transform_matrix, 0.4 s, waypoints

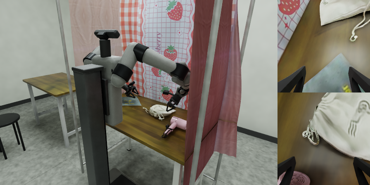R 407 -195 100, -15 48 -87, 96 28 -1, 90. L 479 199 87, 29 -78 -56, -95 -18 -23, 63. Camera -639 -755 651, 73 60 -34, 64 -77 0
right matrix: -0.235 0.960 -0.152 0.407 0.834 0.279 0.476 -0.195 0.500 -0.014 -0.866 0.100; gripper: 0.090
left matrix: -0.080 -0.955 0.286 0.479 -0.599 -0.183 -0.780 0.199 0.797 -0.234 -0.557 0.087; gripper: 0.063

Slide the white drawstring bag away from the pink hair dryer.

right matrix: -0.280 0.932 -0.233 0.419 0.750 0.363 0.553 -0.149 0.600 -0.020 -0.800 0.099
left matrix: 0.107 -0.950 0.292 0.496 -0.608 -0.295 -0.737 0.235 0.787 -0.099 -0.609 0.074
